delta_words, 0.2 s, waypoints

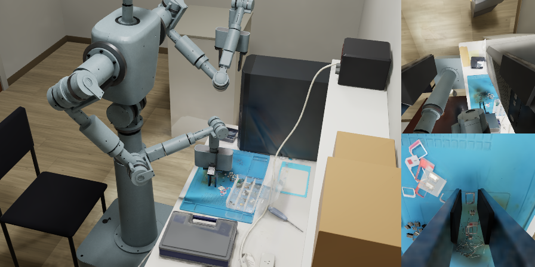R 52 1316 1552, -1 100 0, -97 -1 23, 20. L 139 1003 2034, -3 100 -1, 93 3 -37, 88. Camera 1315, 0 56 83, 100 0 0

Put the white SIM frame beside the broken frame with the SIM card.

R left 1 up 1 tipaway 0 close 1 L right 0 close 1
